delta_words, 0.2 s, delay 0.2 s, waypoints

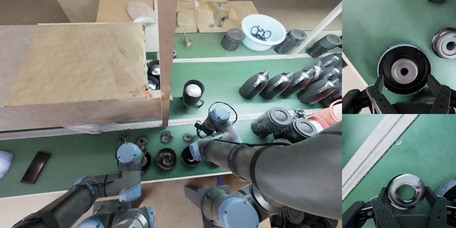R 244 848 243, 0 100 0, 77 0 -63, 73. L -130 836 76, 0 100 0, 40 0 92, 82. Camera 896, 5 91 40, 100 -5 0

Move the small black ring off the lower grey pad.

R up 1 away 1 tipaway 0 close 40 L left 8 away 11 tipaway 0
